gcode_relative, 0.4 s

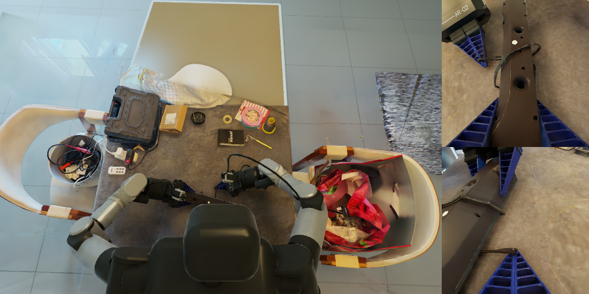R 348 -6 15, -10 85 -51, 99 6 -9, 3. L 299 106 35, -9 -79 -60, -94 27 -22, 52. Camera 37 -23 1312, 37 0 -93, -1 -100 0

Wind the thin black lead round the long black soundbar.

T1 G91 G1 X1.0 Y0.1 Z-0.1 A-0.4 B0.2 C0.0 S24.7
T2 G91 G1 X-0.6 Y0.6 Z0.0 A0.0 B0.0 C0.0 S11.0
